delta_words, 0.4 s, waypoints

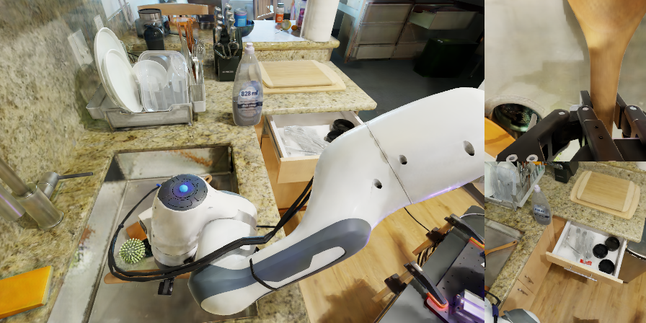R -167 600 230, -25 97 2, -1 2 -100, 25. Camera 504, 1 68 73, 100 -2 0

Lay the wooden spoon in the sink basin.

R left 11 down 44 away 2 tipleft 2 close 25
